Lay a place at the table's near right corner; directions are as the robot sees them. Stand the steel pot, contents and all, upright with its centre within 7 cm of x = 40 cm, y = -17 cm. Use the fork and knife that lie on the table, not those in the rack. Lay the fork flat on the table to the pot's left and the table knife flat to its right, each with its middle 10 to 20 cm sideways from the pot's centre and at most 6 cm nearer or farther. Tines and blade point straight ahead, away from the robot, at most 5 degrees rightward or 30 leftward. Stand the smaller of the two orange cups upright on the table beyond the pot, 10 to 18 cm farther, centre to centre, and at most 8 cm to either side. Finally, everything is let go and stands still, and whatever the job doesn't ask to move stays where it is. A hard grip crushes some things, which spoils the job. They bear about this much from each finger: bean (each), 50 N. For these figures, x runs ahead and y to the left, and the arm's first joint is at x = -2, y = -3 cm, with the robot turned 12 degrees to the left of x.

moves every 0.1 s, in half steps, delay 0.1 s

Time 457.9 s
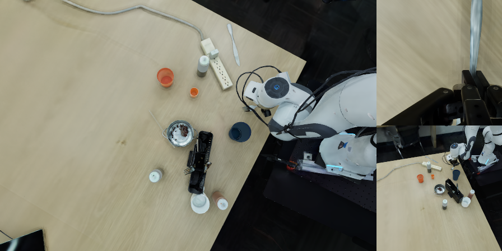C583 R586747305520598505528499404007e614583264

hold
hold
hold
R487486504500512500493
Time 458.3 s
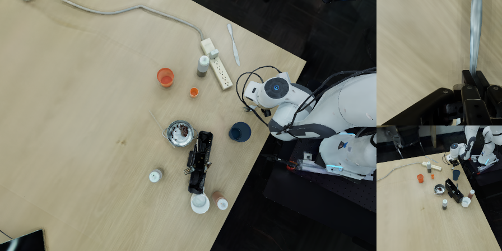C583 R586747305520598506528500404007e613583264

R474472508500524500493
R446470512500554500493
R429482517500578500493
R427516519499574499493
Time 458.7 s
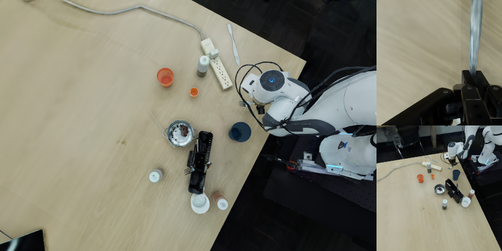C583 R579743307520598501498501400007e614583264

R439542516497564500493
R467550509497540500493
R483542502497518500493
R493526498
